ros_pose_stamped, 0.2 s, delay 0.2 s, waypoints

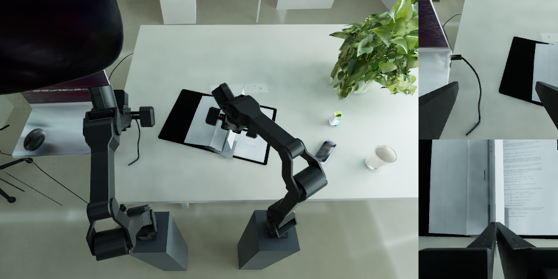R 337 -80 168, 46 -2 -89, -30 -95 -13, 0. L 319 267 276, 77 1 -64, 1 -100 -1, 86. Camera -191 2 876, 55 0 -83, -1 -100 -1
right_pose: {position: {x: 0.3368, y: -0.0799, z: 0.1677}, orientation: {x: -0.958, y: 0.162, z: -0.233, w: 0.028}}
right_gripper: {position: 0.0000}
left_pose: {position: {x: 0.3185, y: 0.2671, z: 0.2759}, orientation: {x: -0.905, y: -0.001, z: -0.425, w: 0.004}}
left_gripper: {position: 0.0860}

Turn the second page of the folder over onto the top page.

right_pose: {position: {x: 0.3421, y: -0.0600, z: 0.1677}, orientation: {x: -0.958, y: 0.161, z: -0.234, w: 0.028}}
left_pose: {position: {x: 0.3188, y: 0.2671, z: 0.2763}, orientation: {x: -0.905, y: 0.002, z: -0.425, w: 0.006}}
